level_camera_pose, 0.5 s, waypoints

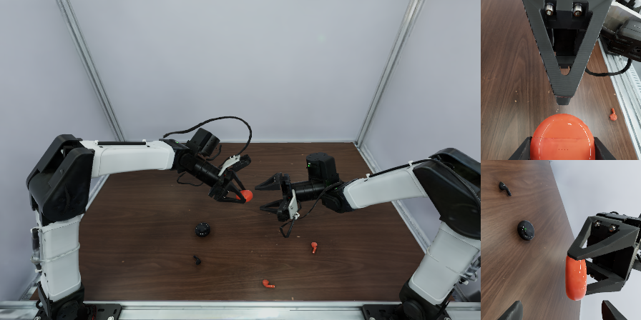R 60 513 442, -97 24 2, -23 -92 32, 66. L 1 509 449, 82 52 -23, -7 -31 -95, 50. Camera 655, 0 64 77, 100 1 0
R515628361403524502477408532066 L500627362582552477493469405050

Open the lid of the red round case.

R511630360403524502478408532066 L500627362582552477493469405038
